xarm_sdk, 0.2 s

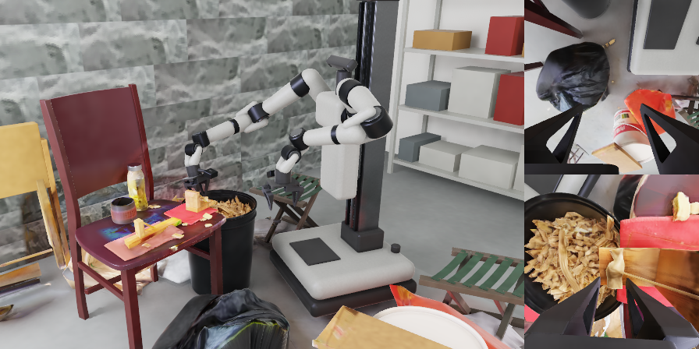R 533 -129 30, -17 23 -96, 82 57 -1, 40. L 307 182 87, 0 0 -100, -100 -1 0, 89. Camera 913 1639 779, -32 -88 -34, -94 34 0
right.set_servo_cartesian([532.9, -129.3, 30.4, -179.5, -16.7, 124.4])
right.set_gripper_position(374)
left.set_servo_cartesian([306.6, 182.1, 87.2, -180.0, -0.1, -89.4])
left.set_gripper_position(844)

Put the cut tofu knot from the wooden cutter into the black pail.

right.set_servo_cartesian([533.4, -126.3, 31.5, -179.6, -16.7, 125.0])
right.set_gripper_position(321)
